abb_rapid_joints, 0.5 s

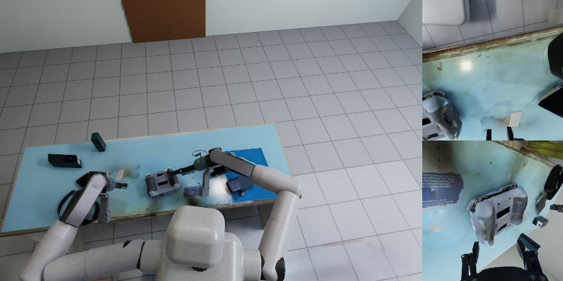R joints 88 22 -96 -86 -27 -39 25, 404 153 104, -1 71 -70, -39 64 66, 63. L joints -89 106 85 -121 43 -66 -49, 317 418 106, 34 2 -94, -5 100 0, 26. Camera -99 -23 1244, 53 2 -85, 8 -100 2
T_ROB_R: MoveAbsJ [87.9,21.9,-96.3,-85.9,-27.1,-39.2,24.9], vmax, fine, tool0;
T_ROB_R: g_MoveTo 62.7;
T_ROB_L: MoveAbsJ [-89.0,105.7,85.5,-120.8,43.3,-66.1,-49.1], vmax, fine, tool0;
T_ROB_L: g_MoveTo 26.2;

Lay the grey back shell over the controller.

T_ROB_R: MoveAbsJ [89.6,22.4,-95.8,-86.7,-25.1,-39.5,26.5], vmax, fine, tool0;
T_ROB_R: g_MoveTo 63.4;
T_ROB_L: g_MoveTo 25.0;
